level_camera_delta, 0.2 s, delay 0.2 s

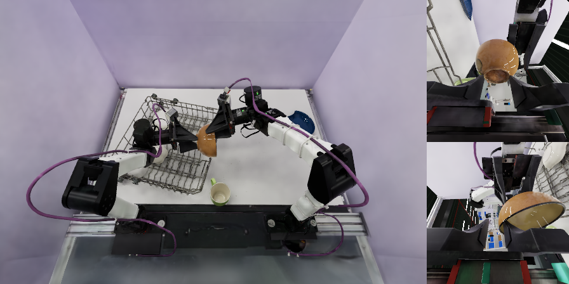R -12 557 370, -97 15 -18, 14 99 9, 38. L -69 625 374, 99 0 16, 1 -100 -5, 68. Camera 857, 0 86 51, 100 0 0

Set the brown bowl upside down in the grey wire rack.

R514502503498502498501 L495498498501500499486
